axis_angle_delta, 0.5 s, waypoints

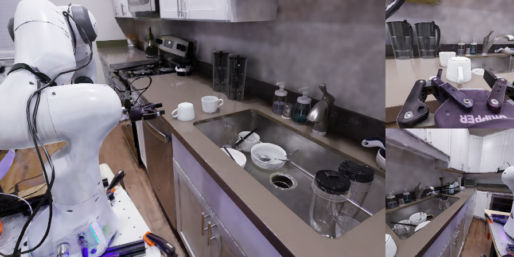R 463 414 61, 93 -37 8, -37 -93 -1, 88. Camera -16 -494 471, 52 72 -46, 81 -59 -2

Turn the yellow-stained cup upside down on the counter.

position: -0.4 -0.1 0.4; rotation: -0.51 -0.19 -0.84 1.3
